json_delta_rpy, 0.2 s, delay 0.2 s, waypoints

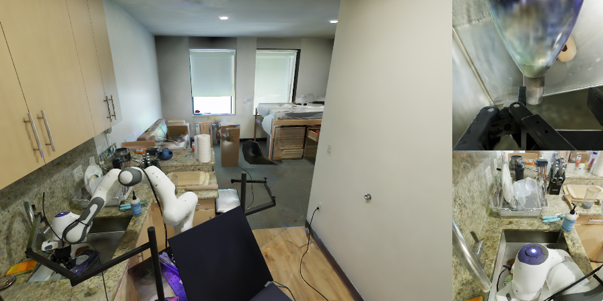R 329 584 112, -13 20 -97, -78 -63 -2, 68. Camera -927 480 1156, 70 -62 -34, -66 -75 0

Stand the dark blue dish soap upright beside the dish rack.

{"arm": {"position": {"x": 9.9, "y": 18.8, "z": -11.9}, "rotation": {"roll": 2.1, "pitch": -1.6, "yaw": 1.6}}}
